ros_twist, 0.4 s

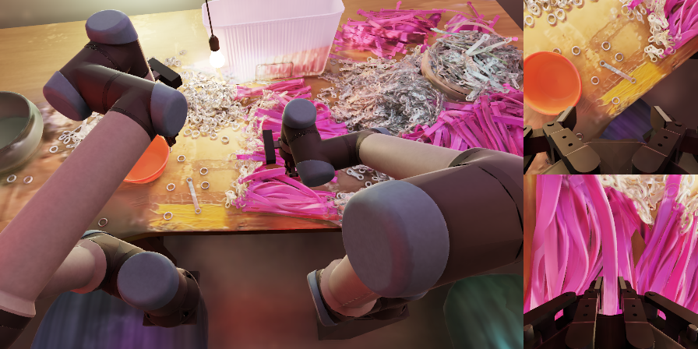R 353 -58 101, 12 3 -99, 99 9 12, 16. L 331 272 315, -1 0 -100, -67 -74 1, 85. Camera -172 20 942, 51 0 -86, -3 -100 -2

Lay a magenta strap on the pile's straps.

right_twist: {linear: {x: -0.077, y: -0.018, z: -0.002}, angular: {x: -0.06, y: 0.27, z: -0.08}}
right_gripper: {position: 0.000}
left_twist: {linear: {x: 0.000, y: 0.000, z: 0.000}, angular: {x: 0.00, y: 0.00, z: 0.00}}
left_gripper: {position: 0.085}
